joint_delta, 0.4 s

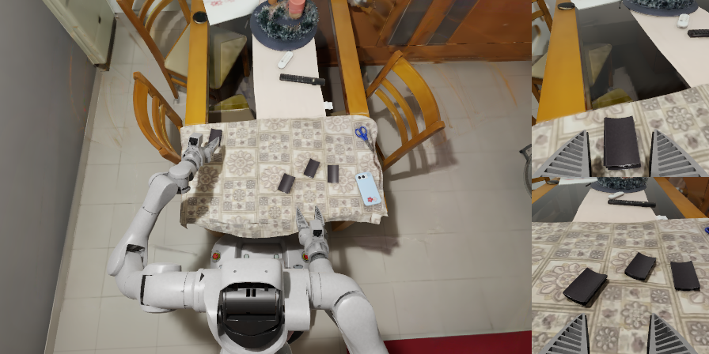R joints -126 -25 -2 -158 16 -23 -21, 290 -191 104, 82 6 -57, 7 -100 -1, 64. L joints 48 44 10 -122 -68 55 33, 603 220 110, 75 -14 -64, -18 -98 0, 64. Camera 23 -36 1333, 31 1 -95, 0 -100 -1

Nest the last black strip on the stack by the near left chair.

done
